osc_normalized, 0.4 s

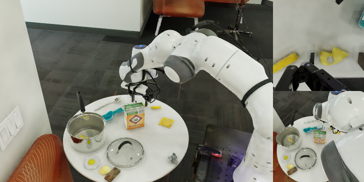R 573 -435 10, 0 2 -100, 99 -14 0, 78. Camera 188 701 973, 27 -76 -59, -94 -33 0

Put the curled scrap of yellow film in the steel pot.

[0.005, 0.008, -0.027, -0.019, 0.009, 0.043, -0.77]
